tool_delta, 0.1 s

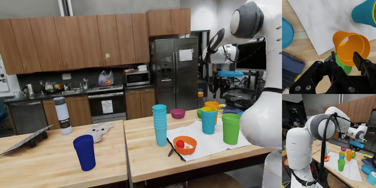R 485 299 925, -10 99 -5, -99 -10 -5, 43. Camera 491, -2 24 97, 100 9 0

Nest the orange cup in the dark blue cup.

R494494503501496494499
